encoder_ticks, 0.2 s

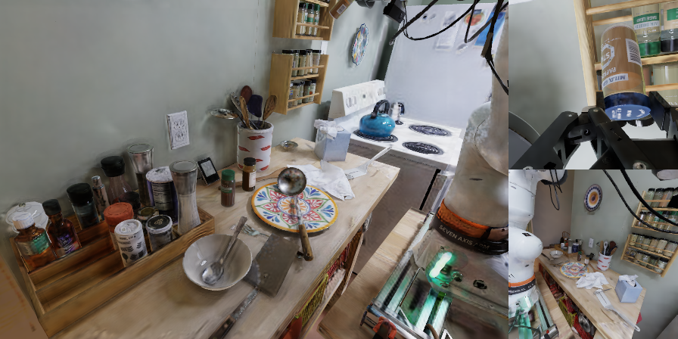R joints 19 8 -73 -94 96 126 -88, 599 -446 640, 99 0 -11, 1 99 11, 49. Camera 28 646 459, 62 -63 -46, -69 -72 5
2268,2134,1218,978,3140,3480,1044,49

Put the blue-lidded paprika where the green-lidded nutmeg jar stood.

2184,2249,1258,1042,3234,3439,1057,9
